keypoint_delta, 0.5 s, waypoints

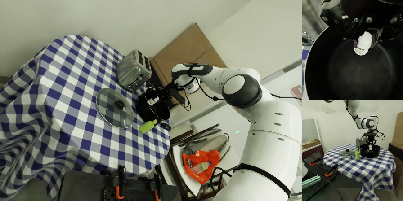R 537 462 824, 0 100 0, 99 0 16, 38. Camera 553, 48 45 75, 68 -73 0

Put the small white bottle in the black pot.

R499538511537500505464500493
